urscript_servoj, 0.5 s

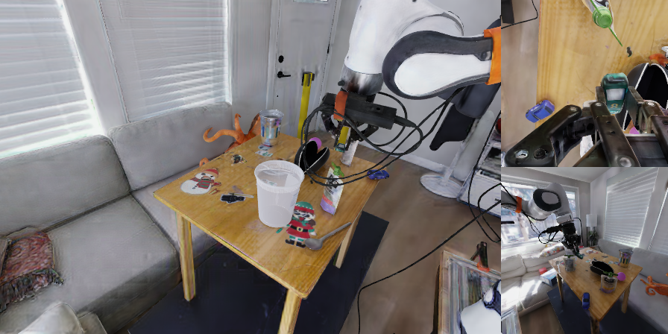R joints -20 -22 21 -127 -8 112 87, 471 -32 167, 9 -25 -96, 99 12 6, 26. Camera 348 604 468, 46 -71 -53, -83 -55 2
servoj([-0.3526, -0.3809, 0.3614, -2.2174, -0.1422, 1.9512, 1.5116])
rq_move(180)

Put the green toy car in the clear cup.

servoj([-0.3317, -0.2514, 0.4124, -2.0037, -0.0214, 1.8319, 1.6702])
rq_move(254)
